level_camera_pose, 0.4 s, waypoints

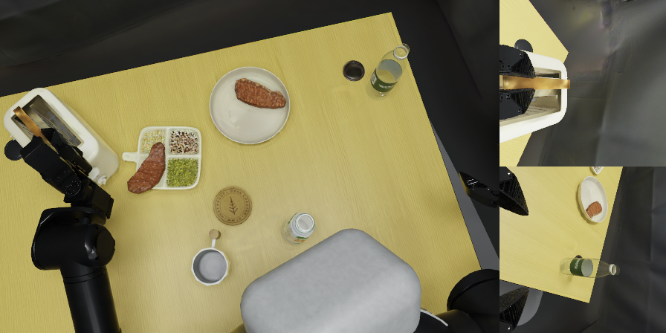R 457 891 230, -49 60 63, 79 0 61, 92. L -456 940 290, -63 43 65, 72 0 70, 10. Camera 1127, 0 97 23, 100 0 0
R614723307451560563579500561092 L386735323437543565572500570010

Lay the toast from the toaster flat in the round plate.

L386704323437542565572500570000
